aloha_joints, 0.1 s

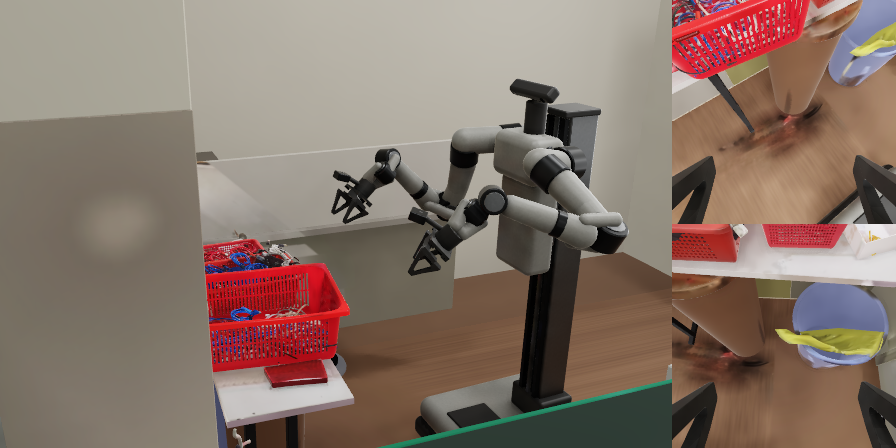R joints 5 22 25 -143 51 89 19, 506 -291 156, 72 -1 -70, 0 -100 1, 89. L joints -6 65 12 -138 65 64 -11, 518 212 194, 57 -42 -71, -59 -81 0, 89. Torso joints 536. Base. Camera 1317 1624 886, -36 -87 -34, -92 38 0
[-0.098, 1.129, 0.203, -2.401, 1.139, 1.110, -0.184, 0.99, 0.093, 0.383, 0.434, -2.489, 0.898, 1.561, 0.340, 0.99, 0.536, 0.000, 0.000, 0.000]

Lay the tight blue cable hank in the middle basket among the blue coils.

[-0.098, 1.128, 0.204, -2.401, 1.139, 1.110, -0.183, 0.99, 0.093, 0.383, 0.434, -2.489, 0.898, 1.560, 0.340, 0.99, 0.536, 0.010, -0.003, 0.000]
